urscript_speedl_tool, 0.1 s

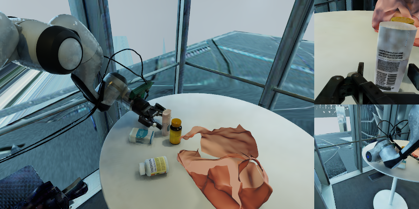R 39 493 642, 81 26 -53, -55 0 -84, 70. Camera 544, 0 53 85, 100 0 0

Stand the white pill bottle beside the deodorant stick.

speedl(in_tool([0.012, 0.002, -0.024, 0.00, 0.00, 0.00]), a=5)
rq_move(52)
